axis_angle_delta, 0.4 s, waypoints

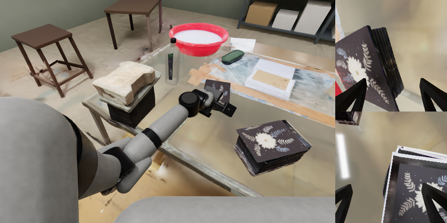R 238 -522 140, 49 22 -84, 40 -92 -1, 88. L 594 -127 61, 48 -38 -79, -61 50 -61, 67. Base. Camera 65 60 561, 70 0 -71, 0 -100 0

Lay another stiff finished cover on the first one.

right position: 0.0 0.0 0.0; rotation: 0.70 -0.14 0.70 0.1; gripper: 8.9
left position: 0.4 -0.8 1.1; rotation: -0.66 -0.75 0.01 9.5; gripper: 5.5
base: 0.0 0.0 0.0
